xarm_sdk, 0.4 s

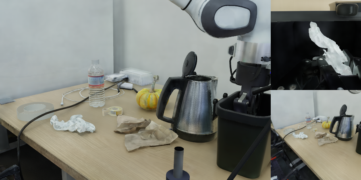R 569 -374 93, 0 0 -100, -100 -5 0, 37. Camera -87 -608 384, 70 65 -29, 68 -73 0
arm.set_servo_cartesian([569.2, -373.7, 93.2, 179.9, 0.2, -87.2])
arm.set_gripper_position(361)

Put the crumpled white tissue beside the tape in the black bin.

arm.set_servo_cartesian([569.5, -374.3, 69.2, 180.3, 0.2, -87.2])
arm.set_gripper_position(4)
